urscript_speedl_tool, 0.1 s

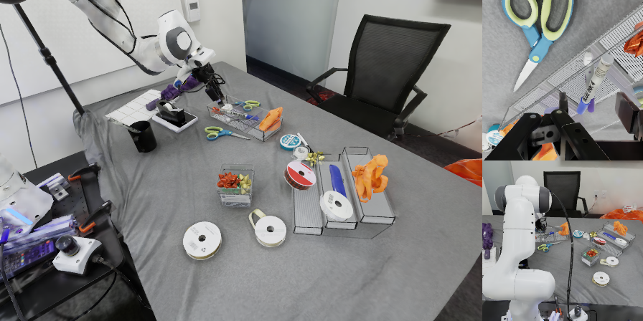R -117 480 882, 38 92 0, -2 1 100, 53. Camera 599, -5 68 73, 100 8 0

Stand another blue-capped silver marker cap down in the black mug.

speedl(in_tool([-0.017, 0.006, 0.012, -0.01, -0.05, 0.03]), a=5)
rq_move(104)
